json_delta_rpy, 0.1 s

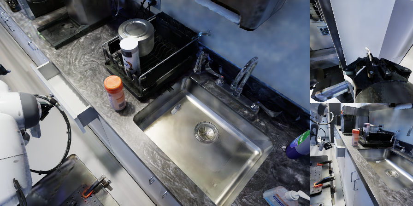R 282 619 -125, 91 18 -36, -37 1 -93, 6. Camera 227 -191 798, 40 36 -84, 68 -74 1

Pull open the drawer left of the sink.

{"arm": {"position": {"x": -14.6, "y": 1.3, "z": 0.0}, "grip": 0.00}}
